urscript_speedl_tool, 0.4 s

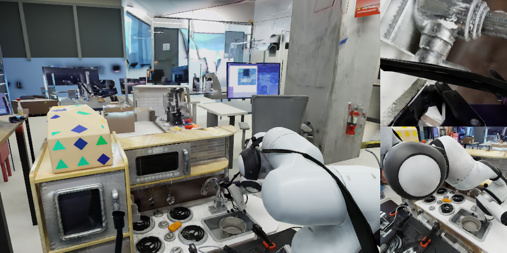R 161 717 1268, -68 47 56, -47 -87 15, 56. Camera 787, 0 26 96, 100 0 0

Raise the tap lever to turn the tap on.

speedl(in_tool([0.012, 0.023, -0.052, 0.00, 0.00, 0.00]), a=5)
rq_move(93)
